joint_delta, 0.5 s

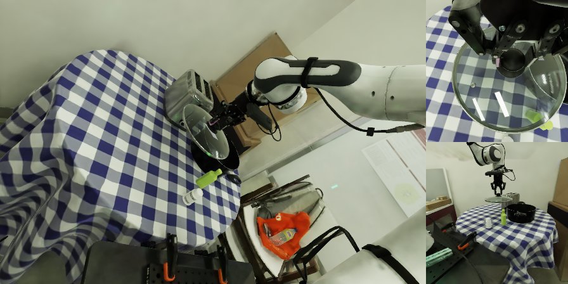R joints 3 18 -5 -117 2 134 -9, 589 -15 216, -2 1 -100, 13 -99 -1, 48. Camera 1 491 553, 64 -62 -45, -14 -67 73

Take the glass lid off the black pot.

R558544523402485653597460
